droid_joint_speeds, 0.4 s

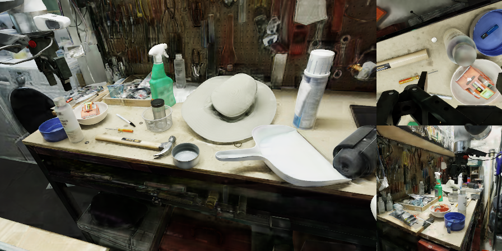R joints 4 -22 -8 -140 -4 120 17, 429 -37 202, 0 0 -100, 32 95 0, 88. Camera -53 -614 453, 79 26 -56, 27 -96 -6

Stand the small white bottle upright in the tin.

[0.02, -0.03, 0.03, -0.02, 0.01, -0.01, 0.04, 0.01]
